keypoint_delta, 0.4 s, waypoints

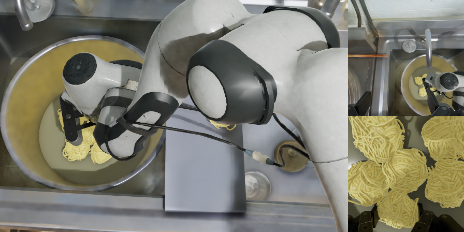R -142 1157 432, 9 100 0, -23 2 97, 60. L -359 565 399, 1 89 46, 100 2 -6, 90. Camera 950, 0 92 38, 100 0 0

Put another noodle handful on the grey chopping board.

R501500500489501539508499461 L500500500505500500496500500
